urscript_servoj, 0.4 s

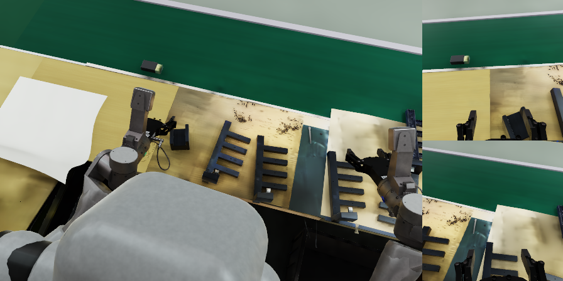R joints -7 21 20 -116 -3 52 42, 472 -329 198, 79 23 -58, 27 -96 -1, 70. L joints 13 20 13 -124 -29 46 28, 461 223 162, 85 0 -52, -2 -100 -3, 70. Camera -1 -49 1025, 44 12 -89, 25 -97 0
servoj([-0.1161, 0.3675, 0.3571, -2.0246, -0.0470, 0.9134, 0.7253]) # right
rq_move(0) # right
servoj([0.2182, 0.3468, 0.2255, -2.1561, -0.5074, 0.8052, 0.4862]) # left
rq_move(0) # left

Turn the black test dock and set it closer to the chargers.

servoj([0.3047, 0.2183, 0.3832, -2.0240, -0.3478, 0.5381, 0.6363]) # left
